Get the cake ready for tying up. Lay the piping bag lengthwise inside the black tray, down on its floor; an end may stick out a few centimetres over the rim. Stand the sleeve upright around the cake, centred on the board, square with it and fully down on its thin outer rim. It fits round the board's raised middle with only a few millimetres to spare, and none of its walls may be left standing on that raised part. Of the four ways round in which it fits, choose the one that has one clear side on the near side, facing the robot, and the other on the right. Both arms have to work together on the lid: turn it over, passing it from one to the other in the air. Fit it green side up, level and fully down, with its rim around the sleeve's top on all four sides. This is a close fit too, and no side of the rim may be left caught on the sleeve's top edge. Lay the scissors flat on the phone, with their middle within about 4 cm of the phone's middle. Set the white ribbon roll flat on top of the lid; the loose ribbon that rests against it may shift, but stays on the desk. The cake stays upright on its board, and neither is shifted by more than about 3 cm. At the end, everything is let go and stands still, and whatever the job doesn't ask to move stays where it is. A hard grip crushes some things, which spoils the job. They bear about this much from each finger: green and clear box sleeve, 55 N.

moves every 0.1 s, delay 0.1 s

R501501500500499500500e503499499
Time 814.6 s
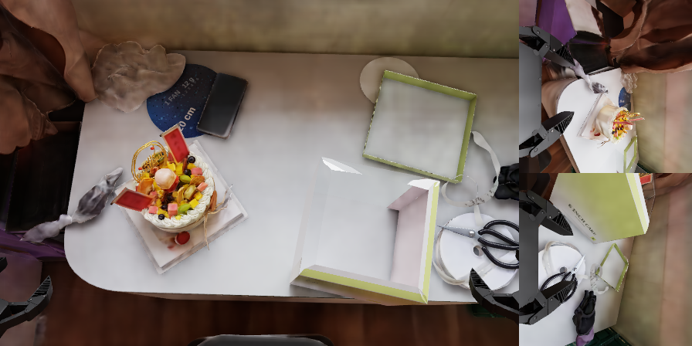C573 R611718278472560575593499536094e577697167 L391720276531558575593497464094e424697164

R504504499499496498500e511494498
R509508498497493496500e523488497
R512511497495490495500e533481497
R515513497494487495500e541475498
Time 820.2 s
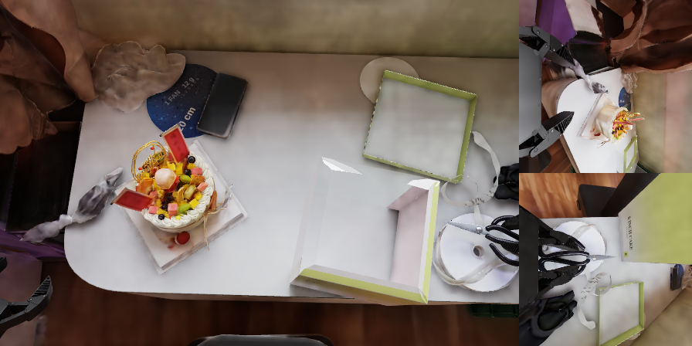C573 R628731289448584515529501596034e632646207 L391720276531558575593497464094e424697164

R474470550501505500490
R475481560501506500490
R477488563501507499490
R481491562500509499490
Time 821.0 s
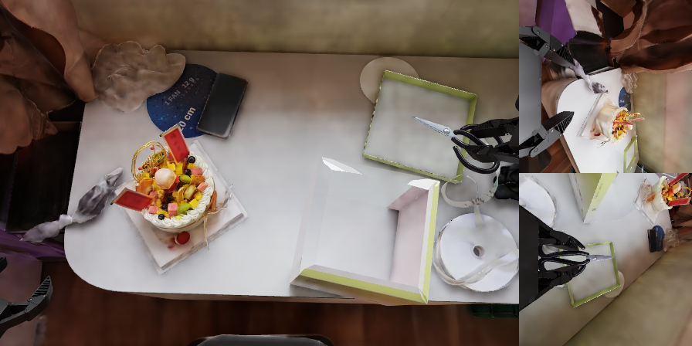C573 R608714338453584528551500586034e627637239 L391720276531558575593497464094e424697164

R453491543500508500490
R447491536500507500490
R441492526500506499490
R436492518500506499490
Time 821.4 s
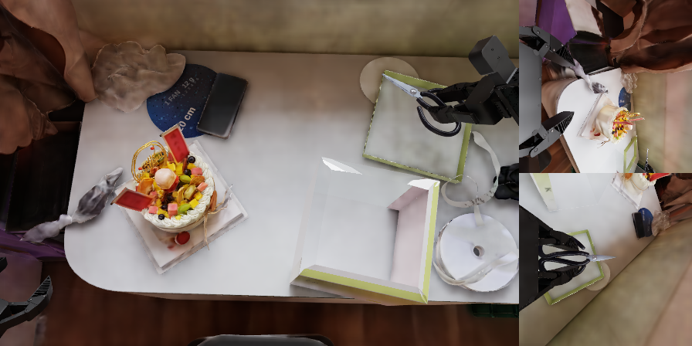C573 R589711357457584534562500578034e619633254 L391720276531558575593497464094e424697164

R433492509500505500490
R432492505500504500490
R432496500499503500490
R431499499500502500490
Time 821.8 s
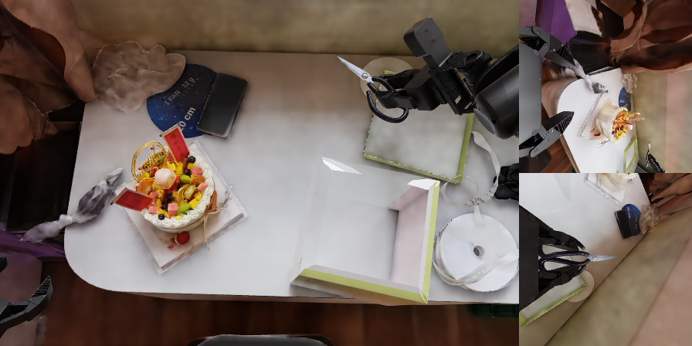C573 R562707362461584537569500572034e611630264 L391720276531558575593497464094e424697164

R432503497
R432507495500500500490
R434513493
R436518492499498500490
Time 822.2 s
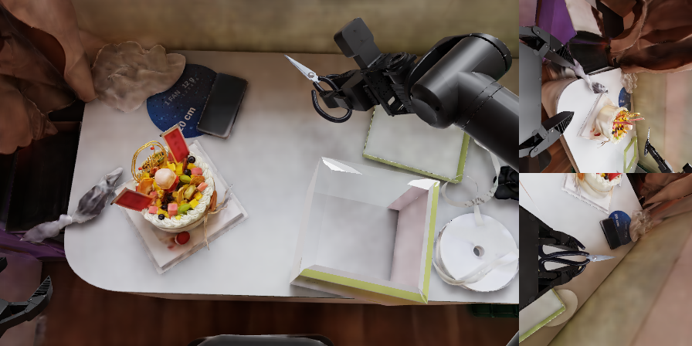C573 R534709362461584539570500571034e599631274 L391720276531558575593497464094e424697164

R440525490499496500490
R442530489500495500490
R447534493500495500490
R451535498500496500490
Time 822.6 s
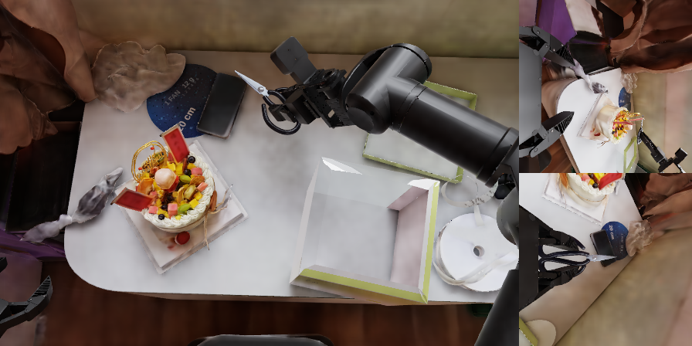C573 R508719359459584536566500575034e585636282 L391720276531558575593497464094e424697164

R461536508
R467537514500499500490
R472537520
R475537522
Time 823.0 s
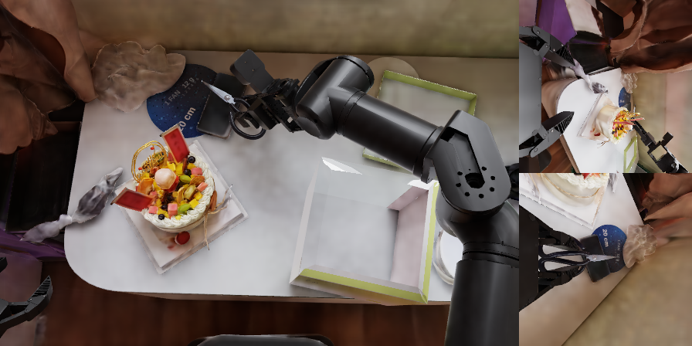C573 R491732362457583534563500578034e568645286 L391720276531558575593497464094e424697164

R485530516
R494524510
R501516507
R501511502
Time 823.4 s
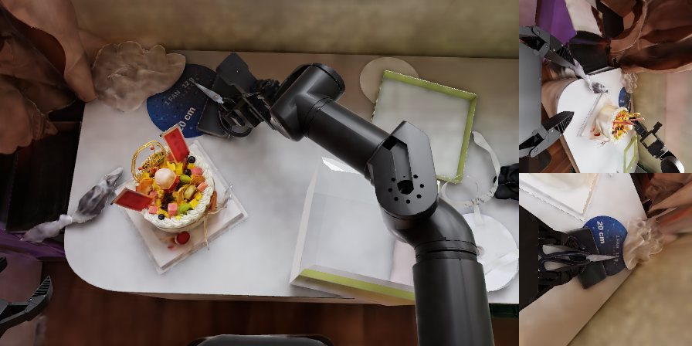C573 R484743368457584534563501578034e553653286 L391720276531558575593497464094e424697164

R502505502
R501503501
hold
hold
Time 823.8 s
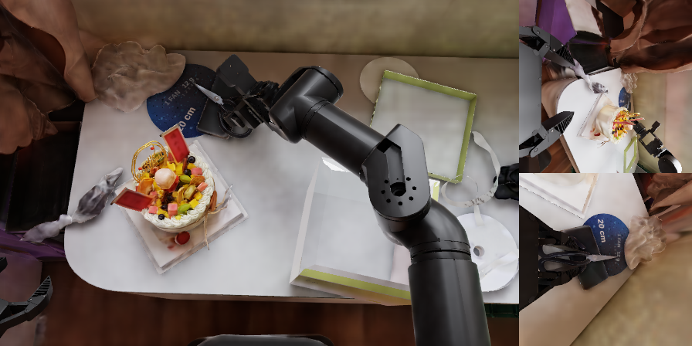C573 R484745368457584534563500577034e551654285 L391720276531558575593497464094e424697164

hold
R498501501 L501501503
R495501502 L502502506499502501500
R493500502 L503502509499503501500e484494499
R495501502 L503503510e483493499
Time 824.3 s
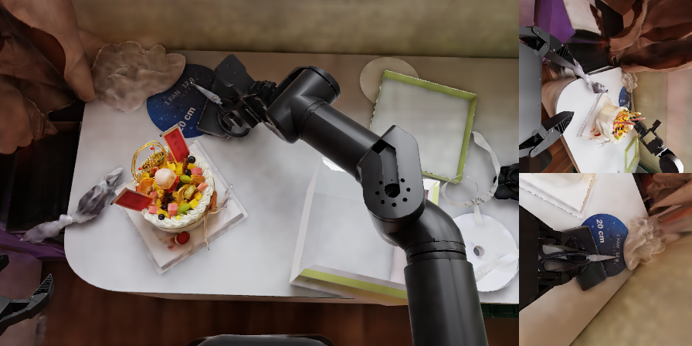C573 R483745369457584534563500578034e550655285 L392721277531559574593498463094e423697165

R498501501500500499514 L504506510498503501500
R501501500500500499513 L505506512498504501500
R500500500499500500511 L505505516498504501500
R501501500499500500505 L505506519498505501500
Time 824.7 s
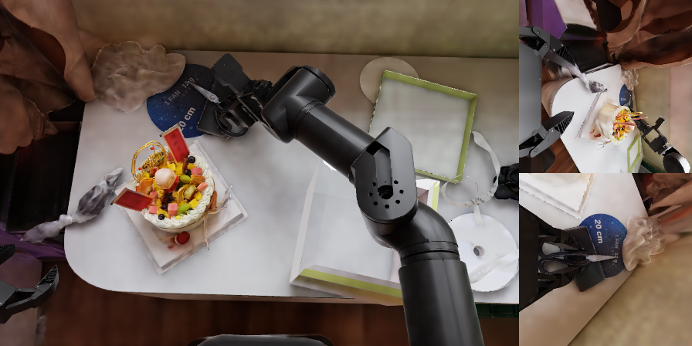C573 R482745369458584535563499578043e547656285 L394722282534561572591498458094e415696167

R500495500 L506506521498506502500
R500489499 L506507522498505502500e476497516
R501476501 L507506522498505502500
R502468501 L507507521497506501500
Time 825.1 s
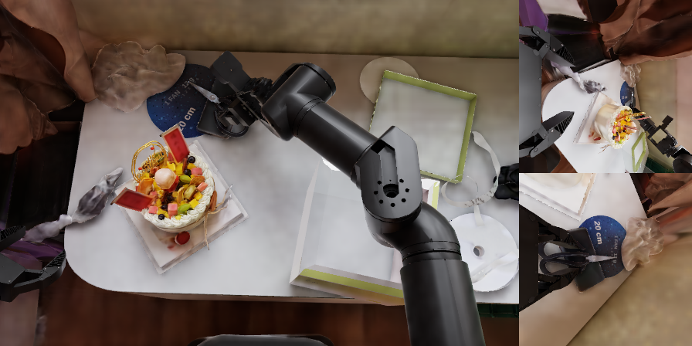C573 R482742369458584534563500578046e549654285 L396725290537564567588499452094e407695173

R508455498500494500500 L507507522497506501500
R515447494500489499500 L506507523498506502500
R523442495501487498500 L506506522498505502500
R524442491500485497500 L506506520498505502500
